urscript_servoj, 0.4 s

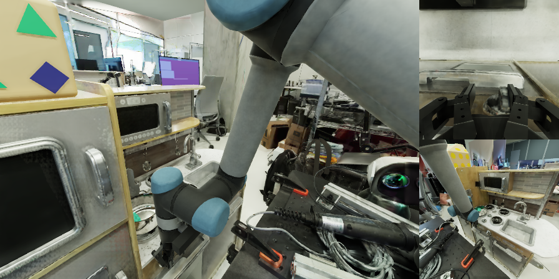R joints -174 -34 110 -166 -93 183, 525 177 -43, 0 -6 -100, -5 100 -6, 46. Camera 229 398 484, 59 -72 -36, -76 -65 4
servoj([-3.0346, -0.5864, 1.9261, -2.9058, -1.6262, 3.1973])
rq_move(118)

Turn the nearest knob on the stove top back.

servoj([-3.0436, -0.7411, 1.9766, -2.8029, -1.6313, 3.1894])
rq_move(190)
